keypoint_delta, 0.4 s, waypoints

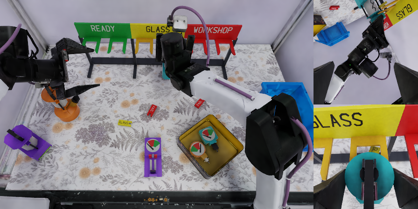R 59 512 532, 2 26 96, 100 3 -3, 70. L -190 431 368, 63 60 48, -16 -50 85, 98. Camera 708, 0 87 50, 100 -1 0

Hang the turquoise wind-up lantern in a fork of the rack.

R501502514537503498456500503 L500500500499499504501503496
